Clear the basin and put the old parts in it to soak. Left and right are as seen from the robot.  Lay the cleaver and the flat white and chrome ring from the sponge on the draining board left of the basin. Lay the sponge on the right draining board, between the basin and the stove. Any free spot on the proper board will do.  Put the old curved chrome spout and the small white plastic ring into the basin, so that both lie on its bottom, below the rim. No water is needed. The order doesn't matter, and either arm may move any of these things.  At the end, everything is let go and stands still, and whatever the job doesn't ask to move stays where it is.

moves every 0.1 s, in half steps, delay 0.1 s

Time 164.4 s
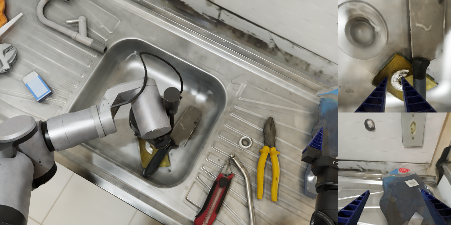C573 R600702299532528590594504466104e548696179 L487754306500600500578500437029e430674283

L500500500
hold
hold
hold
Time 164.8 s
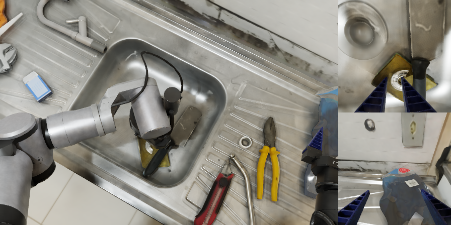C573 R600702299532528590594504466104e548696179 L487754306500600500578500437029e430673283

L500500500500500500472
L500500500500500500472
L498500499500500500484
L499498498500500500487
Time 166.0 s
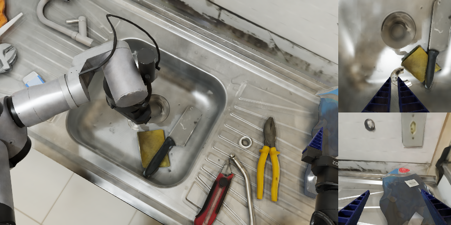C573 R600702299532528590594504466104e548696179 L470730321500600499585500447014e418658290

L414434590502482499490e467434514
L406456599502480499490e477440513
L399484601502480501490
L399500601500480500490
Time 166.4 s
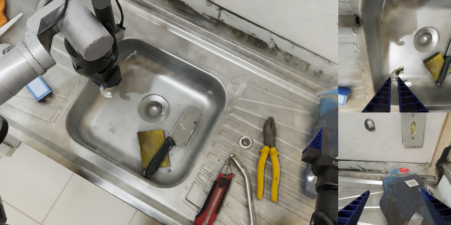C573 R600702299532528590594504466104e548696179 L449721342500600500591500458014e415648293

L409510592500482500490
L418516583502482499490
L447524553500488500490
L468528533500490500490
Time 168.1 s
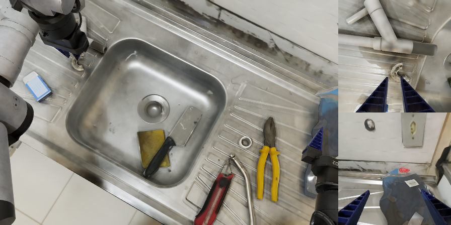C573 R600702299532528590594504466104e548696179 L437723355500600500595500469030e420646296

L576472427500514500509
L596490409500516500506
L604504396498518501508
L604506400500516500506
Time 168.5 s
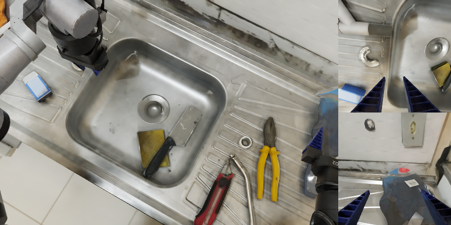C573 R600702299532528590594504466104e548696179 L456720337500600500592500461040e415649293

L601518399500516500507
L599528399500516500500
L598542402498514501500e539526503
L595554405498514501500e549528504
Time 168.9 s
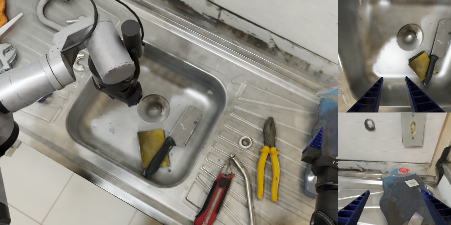C573 R600702299532528590594504466104e548696179 L477727318500600500588500453045e421655292

L592562410501516502500
L590566410500514500500
L578562420500512500500
L567556432500510500500
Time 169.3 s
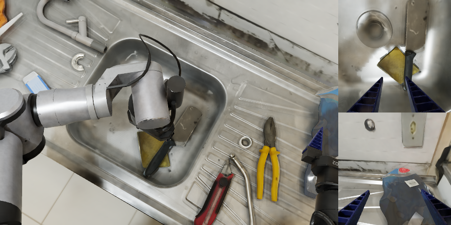C573 R600702299532528590594504466104e548696179 L494740301500600500584500446045e431663291

L540544459500508500500
L516536483
L501520498e507498502
L498508494e501494504
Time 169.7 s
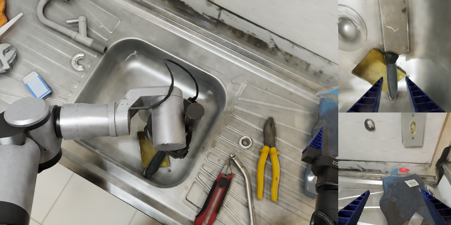C573 R600702299532528590594504466104e548696179 L498746297500600500583500444045e436666289

hold
hold
hold
L494512502
L489522505500498500500
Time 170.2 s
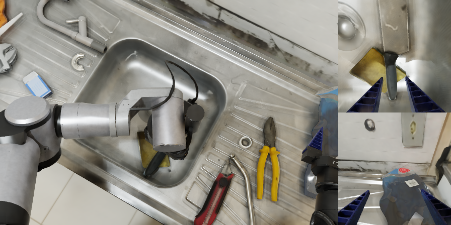C573 R600702299532528590594504466104e548696179 L498746297501600500582500443045e436666290

L487530504
L492532500
L497530497
L497526497
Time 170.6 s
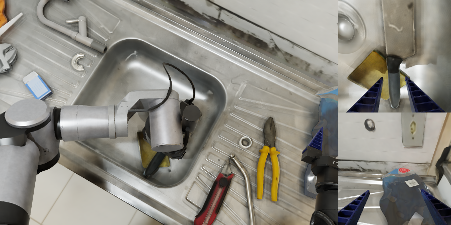C573 R600702299532528590594504466104e548696179 L497752298501600500583500444045e436668288

L498516499
L498506499
hold
hold
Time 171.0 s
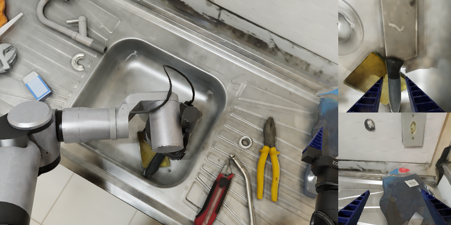C573 R600702299532528590594504466104e548696179 L496753298500600500583500444045e436668288

L499502498499500502465
L499504498499500502464
L501502498500500500477
L499502498500500500481
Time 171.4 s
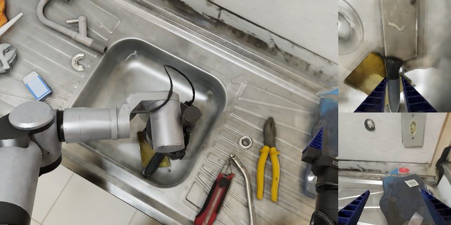C573 R600702299532528590594504466104e548696179 L496754298500600500583500444030e436668288

L499482498500500500481
L500464500500500500481
L480436516500490500490
L461418537502478499490
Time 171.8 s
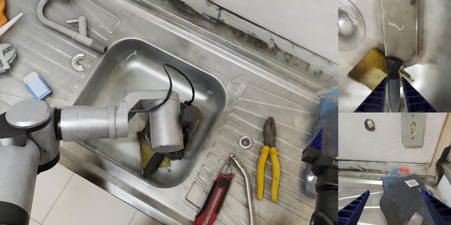C573 R600702299532528590594504466104e548696179 L493745299499600499586500449030e431664290

L438408556504468499490
L428406559504462499490
L417404564504458501490
L418404562504460499490
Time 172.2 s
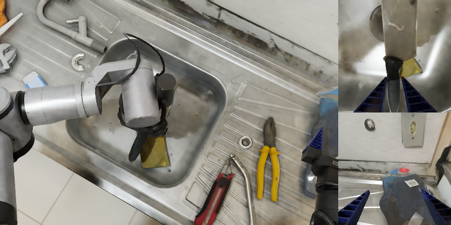C573 R600702299532528590594504466104e548696179 L479728310499600501596501471030e420655292

L414414568504458499490
L409422571504456501490e436422494
L398440577504456501490e440426489
L394452584506456500490
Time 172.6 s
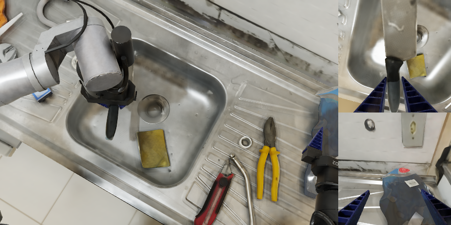C573 R600702299532528590594504466104e548696179 L460713324499600503600501501030e407642291

L389474581504454501490
L387486582502456501490
L384500581502456501490
L387506582504454499490
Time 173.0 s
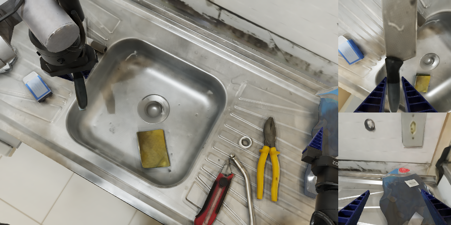C573 R600702299532528590594504466104e548696179 L438709340497600504595502531030e401637289

L407542565502456499490
L426576551502458501490
L456586528500470500490
L469574515500480500490
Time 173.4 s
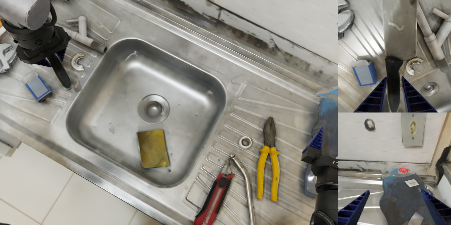C573 R600702299532528590594504466104e548696179 L423722351496600505583501556030e403640289

L487552506500490500490
L494534500
L498516501500500500515
L498508501500500500515
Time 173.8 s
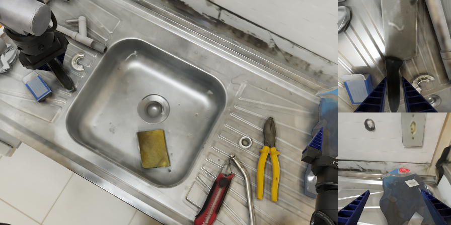C573 R600702299532528590594504466104e548696179 L421729351496600505581500559032e405645289

L498502501501500502512
hold
hold
hold
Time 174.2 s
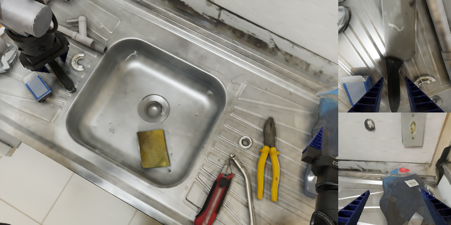C573 R600702299532528590594504466104e548696179 L421729352495600505581501559044e405644289

hold
L500484500
L502466499
L528460488
L553468476501502498500
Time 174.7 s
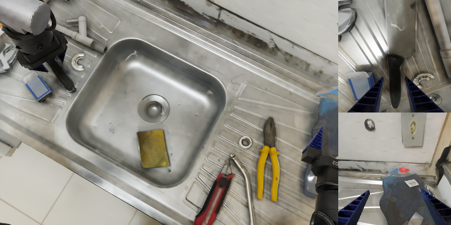C573 R600702299532528590594504466104e548696179 L422725350495600505580501560044e404643289

L588482451499508496500
L608486436499508496500
L623490430499510496500
L623490430499512498500
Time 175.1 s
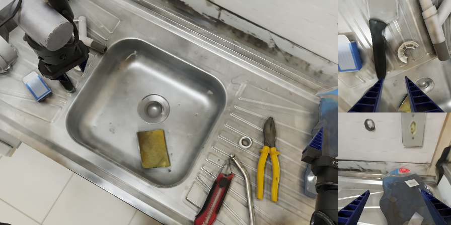C573 R600702299532528590594504466104e548696179 L446722337497600504582500557044e405643289

L627490429499512496500
L627488429501510496500e542532515
L625488429501510498496
L627486431501510496500
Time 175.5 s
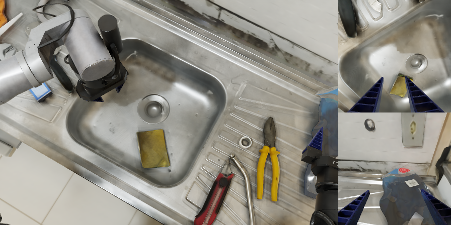C573 R600702299532528590594504466104e548696179 L468720324499600504585499553043e412648292

L626490431501510496489
L625494429499510496491
L625496429499510498494e594508520
L624496432501510498500e599500516
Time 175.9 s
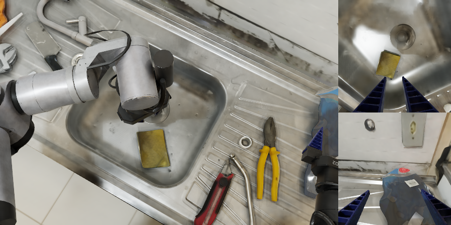C573 R600702299532528590594504466104e548696179 L493719310501600503587497548032e429653295

L622496432501510498500
L621498430499508498500
L622498432499506498500
L622498432499506498500e612486483
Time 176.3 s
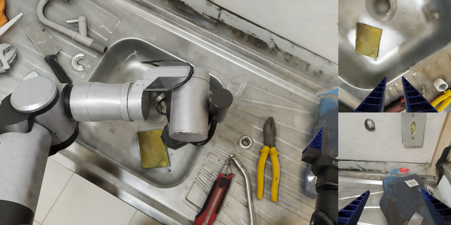C573 R600702299532528590594504466104e548696179 L519719295503600503590496543032e451654294

L620498433501508498500e610478477
L619498437501508498500
L600500445499506498500
L583500456
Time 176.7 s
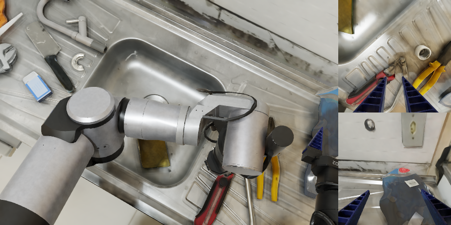C573 R600702299532528590594504466104e548696179 L544719280505600502592494539032e472652288

L548510477501502498500
L522520491e517490493
L504516501e504490501
L501504504
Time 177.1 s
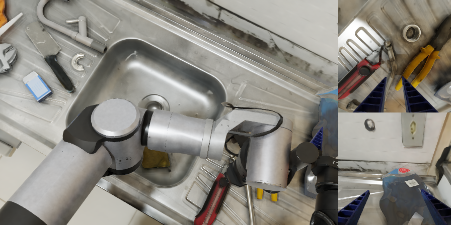C573 R600702299532528590594504466104e548696179 L549722278506600502592493538032e479651285

hold
hold
L501510502
L501524504
L498532501
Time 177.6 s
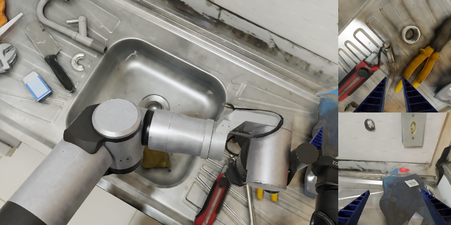C573 R600702299532528590594504466104e548696179 L549725278507600503592493538032e479651284

L498532501
L500528500
L500526500
L499514498
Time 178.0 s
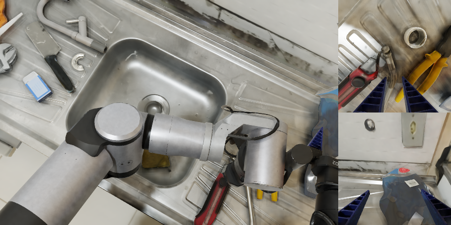C573 R600702299532528590594504466104e548696179 L549730278507600503592493538032e479653283

L499506498e502492501
Le503492503
hold
hold
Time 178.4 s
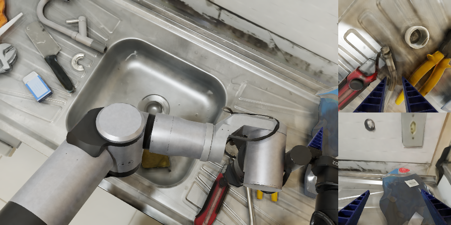C573 R600702299532528590594504466104e548696179 L549730278507600502592493538032e479653283

hold
L498500501500502500469
L498498501500502500469
L500498500500500500482
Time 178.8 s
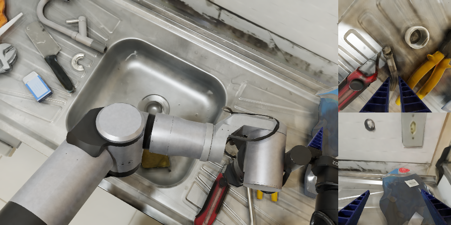C573 R600702299532528590594504466104e548696179 L549730278507600503593493537016e479652284

L501498498500500500485
L499480498500500500485
L500462500500500500485
L483450520500516500490
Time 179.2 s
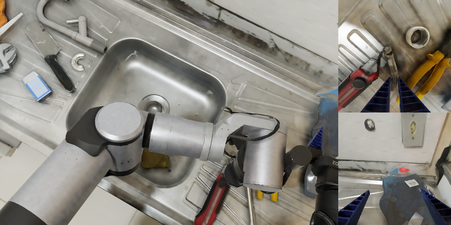C573 R600702299532528590594504466104e548696179 L548726279506600502593494535016e476650286

L463448538500534500490
L433468568502552499490
L413486585499566498490
L397500596498568501490
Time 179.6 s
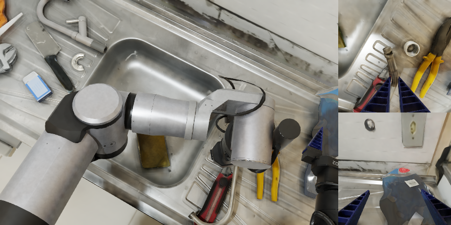C573 R600702299532528590594504466104e548696179 L533720294506600500600494494016e465646293

L400498592500570500490
L407512586500570500490
L411528581499568498490
L419558572498568501490
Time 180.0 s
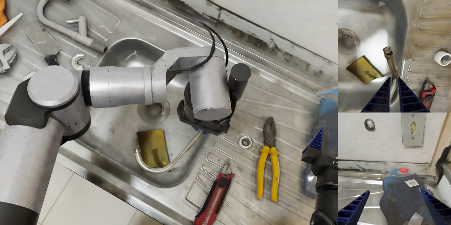C573 R600702299532528590594504466104e548696179 L514724311506600497582493444016e453646297

L428578565499568502490
L439600554499566502490
L443612548500566500490
L457602532500548500490
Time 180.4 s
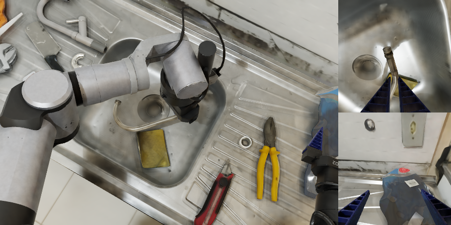C573 R600702299532528590594504466104e548696179 L504742321504600494548493413016e451651296

L469582522501528502490
L488554510499514502490
L492536502
L498516501500498500514e505516490
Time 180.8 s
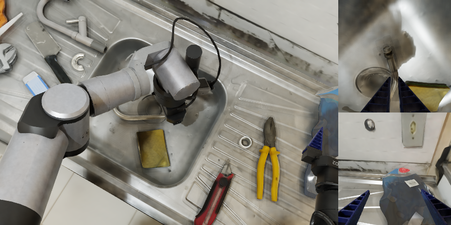C573 R600702299532528590594504466104e548696179 L500754324502600494537493407016e454657293

L498508501500500500513
L503502497499500498511
L503500497
hold
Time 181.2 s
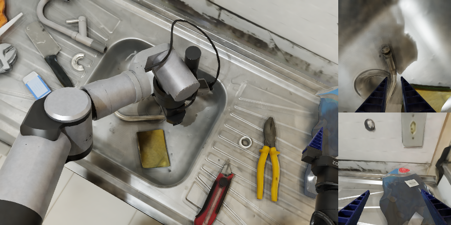C573 R600702299532528590594504466104e548696179 L500755324502600494537494407028e455659292

hold
hold
L500484500
L499466498
L496460493497482503507
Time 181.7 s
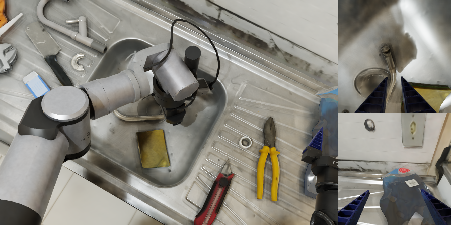C573 R600702299532528590594504466104e548696179 L499751324502600493540493409029e452657293

L494462487495466504507
L486468481495450506515
L482474474494438508512
L478484469492438507540
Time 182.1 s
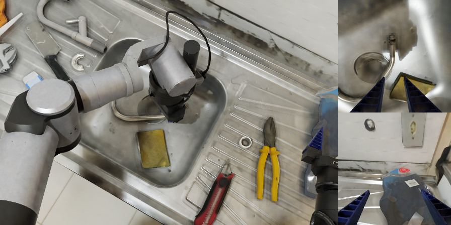C573 R600702299532528590594504466104e548696179 L496745320500599490573493432051e447655295

L479486471492440507540
L476492470492438509540
L478498467492436509526
L474502468490436507513e460520491
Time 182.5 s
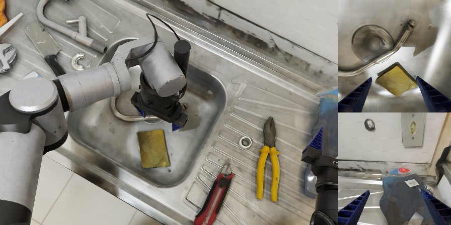C573 R600702299532528590594504466104e548696179 L491744314500599484596495473100e439656295

L476502470492438507500e459522489
L485508479493446506500
L492514486493454506500
L496514493495468504500
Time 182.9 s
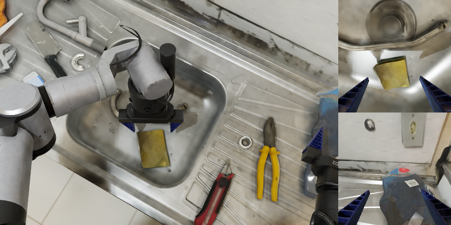C573 R600702299532528590594504466104e548696179 L488746310502598480599500510101e434659293

L499512496497480503500
L502504499498490501500
hold
hold
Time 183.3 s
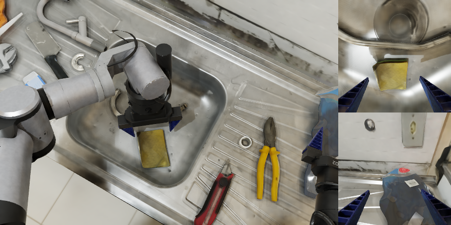C573 R600702299532528590594504466104e548696179 L488747310503598479599500517101e434660293

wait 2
L493512496500496500500
L487526491500494500500
L489532491
L496532493
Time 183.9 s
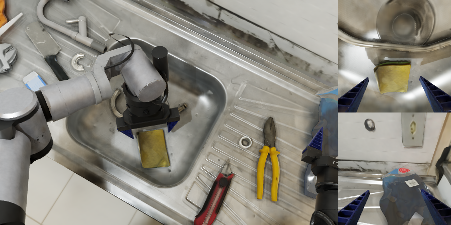C573 R600702299532528590594504466104e548696179 L486751309504598479598500519101e433662292

L500530494
L498528494
L499516496
L499506498
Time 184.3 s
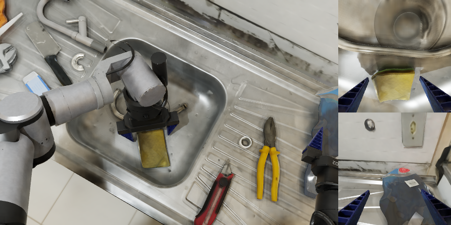C573 R600702299532528590594504466104e548696179 L486756308504598479598500520101e434664291

hold
hold
L501500498500502500460
L501500498500502500460
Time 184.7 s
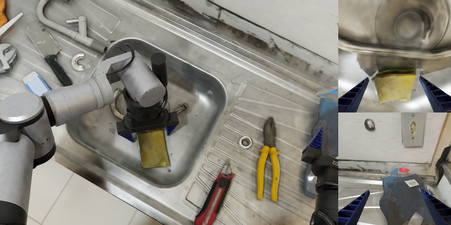C573 R600702299532528590594504466104e548696179 L486756308504598479598500519089e434664291

L500500500500500500468
L500498500500500500483
L500480500500500500484
L500464500500500500484
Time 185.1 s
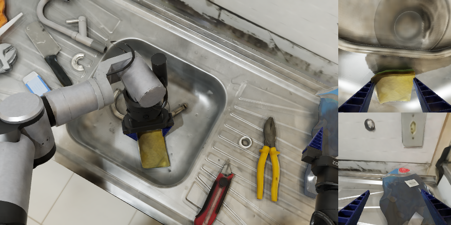C573 R600702299532528590594504466104e548696179 L486755308503598479598501519073e433662291

L510422497502490499490
L516388489502480499490
L528366481501472498490
L534364473501468498490
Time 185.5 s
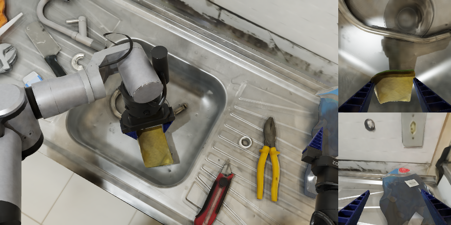C573 R600702299532528590594504466104e548696179 L489731305507598480593501537073e428656294

L560394449501466498490
L583424427501464498490
L598462408501466498490
L602486407501468498490
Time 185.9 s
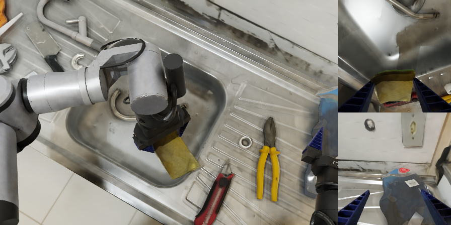C573 R600702299532528590594504466104e548696179 L506719290512598484578500562073e433655295

L603502398499470498490
L602506401500470500490
L603510398500470500490
L600514401500470500490
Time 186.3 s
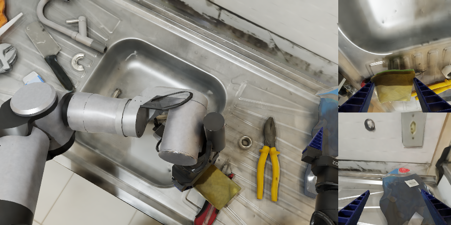C573 R600702299532528590594504466104e548696179 L525720272516598487563500578073e448660292

L588516411500474500490
L578516425500476500490
L552522451500482500490
L529530471500490500490
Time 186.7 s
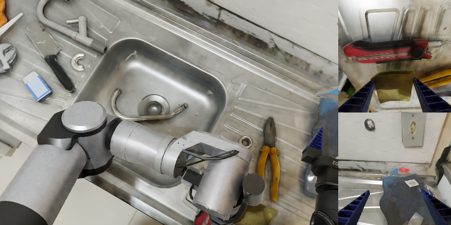C573 R600702299532528590594504466104e548696179 L541723256519598490549500587073e463664286

L510532491
L501530496
L498518501501500502520
L499508498501500502520
